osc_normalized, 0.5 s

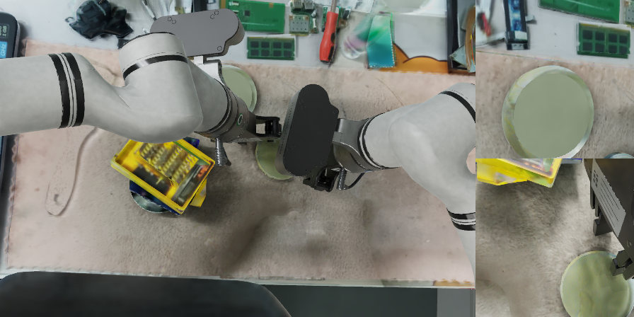R 265 -224 17, 3 12 -99, 98 -19 1, 32. L 291 -146 28, 3 -42 -91, 4 -91 42, 34. Camera 140 2 864, 14 -15 -98, 3 -99 15

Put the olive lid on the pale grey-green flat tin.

[0.009, -0.007, -0.003, 0.000, 0.000, 0.000, -0.08, 0.001, -0.048, -0.030, 0.000, -0.004, 0.000, -0.07]
